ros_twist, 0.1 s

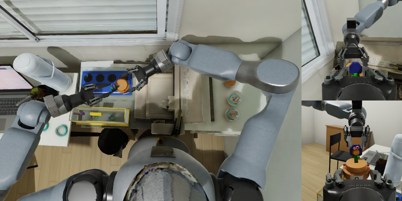R 378 176 266, -42 87 -26, 88 45 11, 64. L 356 210 311, 43 -85 -31, -90 -41 -12, 31. Camera 145 9 1002, 22 5 -97, 1 -100 -5

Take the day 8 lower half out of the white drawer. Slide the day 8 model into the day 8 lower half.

right_twist: {linear: {x: 0.000, y: 0.000, z: 0.000}, angular: {x: 0.00, y: 0.00, z: 0.00}}
right_gripper: {position: 0.023}
left_twist: {linear: {x: 0.008, y: -0.022, z: -0.001}, angular: {x: 0.00, y: 0.00, z: 0.00}}
left_gripper: {position: 0.000}
